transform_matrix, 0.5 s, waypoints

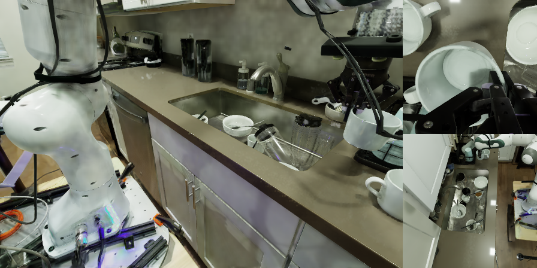R 523 -385 146, 0 -7 -100, 0 100 -7, 7. Camera -19 -494 348, 54 68 -50, 78 -63 -2
matrix: -1.000 0.001 -0.001 0.523 0.001 0.998 -0.066 -0.385 0.001 -0.066 -0.998 0.146; gripper: 0.007

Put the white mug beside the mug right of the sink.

matrix: -1.000 0.007 -0.003 0.517 0.007 0.998 -0.068 -0.383 0.003 -0.068 -0.998 0.082; gripper: 0.000
